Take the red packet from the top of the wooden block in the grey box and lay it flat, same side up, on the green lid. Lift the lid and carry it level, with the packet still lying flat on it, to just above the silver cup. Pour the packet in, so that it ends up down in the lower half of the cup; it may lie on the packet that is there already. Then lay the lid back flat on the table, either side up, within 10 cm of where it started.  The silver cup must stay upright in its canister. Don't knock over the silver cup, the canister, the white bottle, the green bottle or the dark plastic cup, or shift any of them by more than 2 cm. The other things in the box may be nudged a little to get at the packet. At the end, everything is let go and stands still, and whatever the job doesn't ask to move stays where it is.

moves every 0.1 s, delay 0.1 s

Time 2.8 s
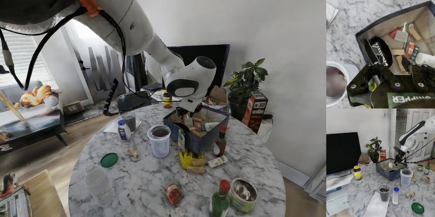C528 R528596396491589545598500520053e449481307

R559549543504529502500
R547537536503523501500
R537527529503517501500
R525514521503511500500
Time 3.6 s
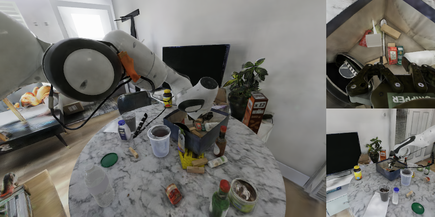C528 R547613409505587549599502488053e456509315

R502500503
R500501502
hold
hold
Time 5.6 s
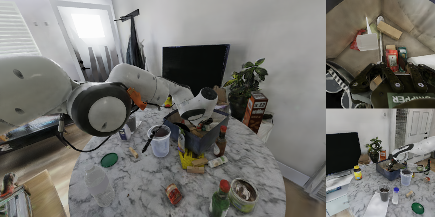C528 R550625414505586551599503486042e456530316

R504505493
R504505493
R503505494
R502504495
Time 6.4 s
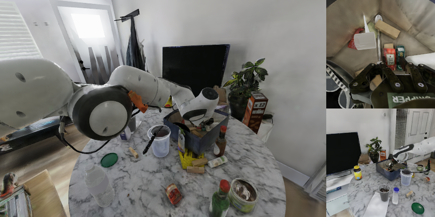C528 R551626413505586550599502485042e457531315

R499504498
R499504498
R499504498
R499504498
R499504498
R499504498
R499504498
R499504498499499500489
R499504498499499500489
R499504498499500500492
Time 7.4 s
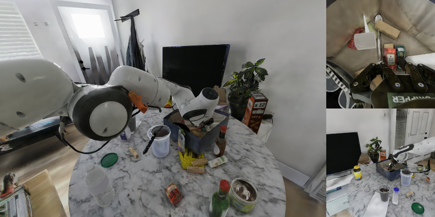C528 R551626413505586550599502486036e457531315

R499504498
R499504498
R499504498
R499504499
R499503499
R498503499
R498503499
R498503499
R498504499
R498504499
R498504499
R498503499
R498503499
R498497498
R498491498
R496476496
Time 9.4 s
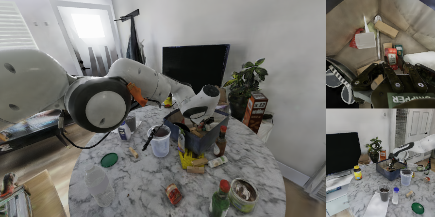C528 R552621411505587549599502485032e457524315

R485442495
R484460495
R485474496
R488481497
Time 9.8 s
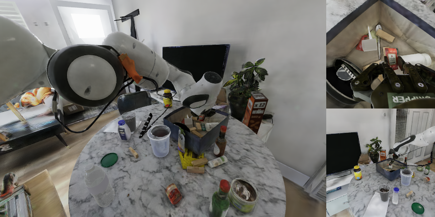C528 R551609410505587549599502485032e456511315

R491483499
R493482501
R494480503
R494482503
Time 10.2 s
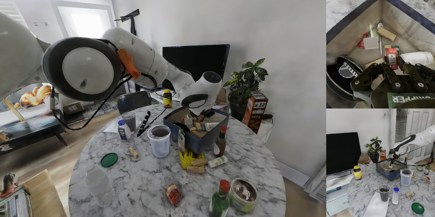C528 R550608410505587548599503486032e456508315

R495487501
R496495497
R498502495
R499505496
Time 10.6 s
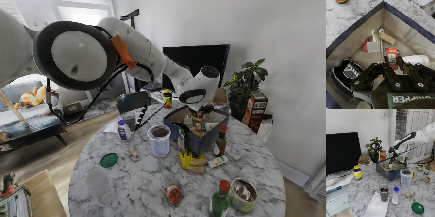C528 R548603411505587550599502486032e454504315

R500505499
R501503502
R502500503
R502500503
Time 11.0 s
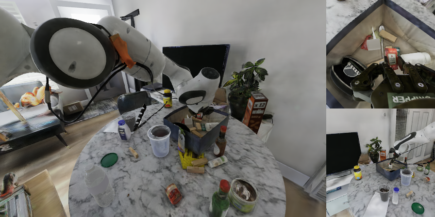C528 R548604409505587549599502486032e454503315

R502500503
R502500503
R502500503
R502500503
R502500502
R502501502
R502501502
R501502501
R501502501
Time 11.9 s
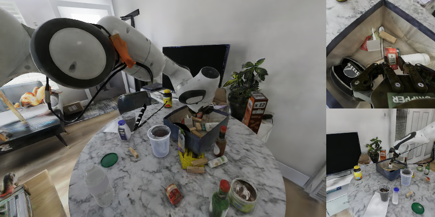C528 R548604410506587549599502486032e454503315

R501502500
hold
hold
hold
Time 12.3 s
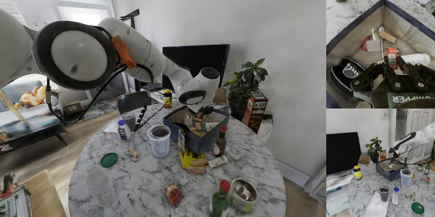C528 R548604410506587549599502486032e454504316

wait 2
R494496497500497501500
R488492494500495501500
R472481488500489501500
R456470481500483501500
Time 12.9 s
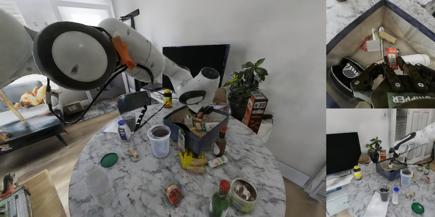C528 R548604410505587550599501488032e454503315

R436456472500477502500
R421446465500473503500
R410443459499471503500
R403444455499469503500
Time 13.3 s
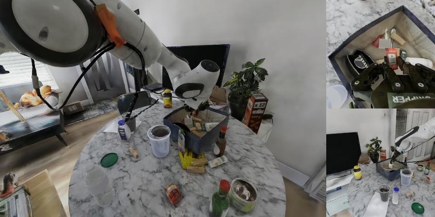C528 R537595407496586550600500508032e451490312

R398454451499468502500
R396464448499467501500
R395477445498465500500
R395486443498464500500
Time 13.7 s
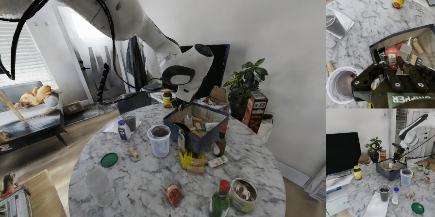C528 R513582399479586547592502538032e443471304

R396492443498464499500
R398494443498464499500
R401499444498464498500
R405503445498465498500
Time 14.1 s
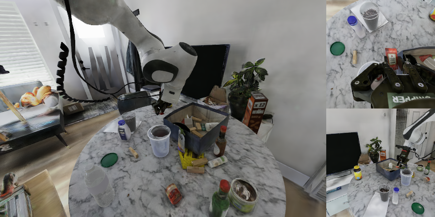C528 R486580388463585537574502568032e434460297

R411516447499467498500
R416526450499468498500
R422540453499470498500
R428550456499471497500
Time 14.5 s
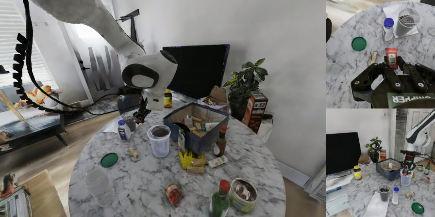C528 R461586376453585524548503587032e428455294

R433557459499472496500
R436561461500473496500
R442559465500475496500
R449554469500477497500
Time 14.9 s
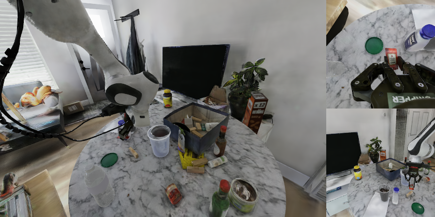C528 R440603366448585511524503597032e427456298

R462541475500481497500
R473529481500485497500
R486516486500490497500
R494506490500493497500
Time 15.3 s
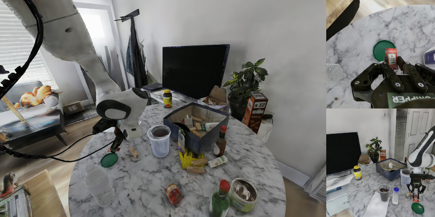C528 R428616361448585502509503600032e429461304

R498501491500495497500
R499499492501495497500
R499499492500496497500
R498499492500496497500
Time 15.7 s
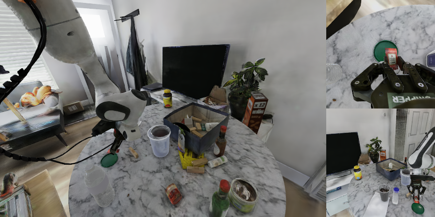C528 R428617360448585501507502600032e429461305

R498498493500497498500
R497497495
R498496496
R499496498
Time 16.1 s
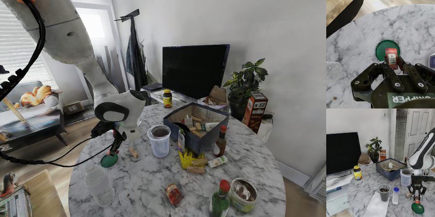C528 R427618359449586500504503600032e429461305

R500496499
R500498500
hold
hold
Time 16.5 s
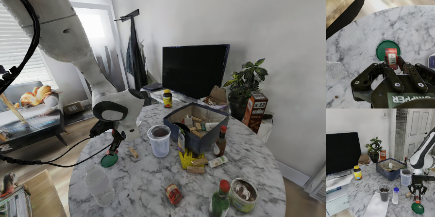C528 R427616358450586500504502600032e428460304

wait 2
R496503500
R491506500
R480511500
R471516500
R470522501
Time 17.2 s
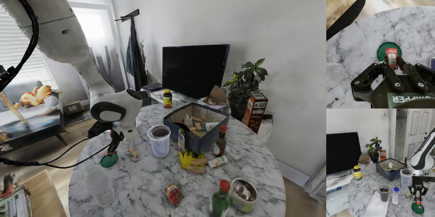C528 R424617358450587499503502600032e427460304

R473527501
R483527502
R492526503
R497520504501502501510
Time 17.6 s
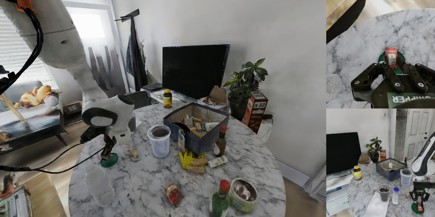C528 R417623357451587498502503600032e427462307

R500515506501502501510
R500509508501502502507
R500505510501502502500
R500498510
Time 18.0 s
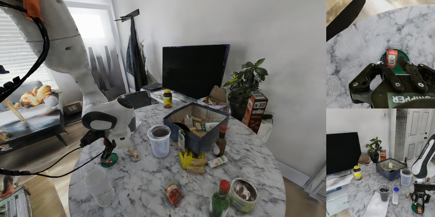C528 R417626355451587498502503600042e428464309

R500493509
R501489501501502495500
R502485495501502489500
R504488483501502480500
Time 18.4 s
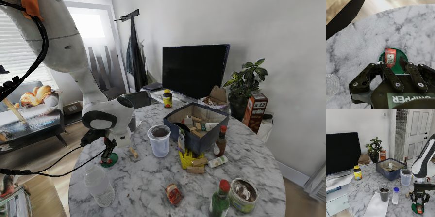C528 R418625356453588499502502600042e427463308

R504490472501502473500
R503492472500502476474
R501493475500502481474
R503494484500502489477
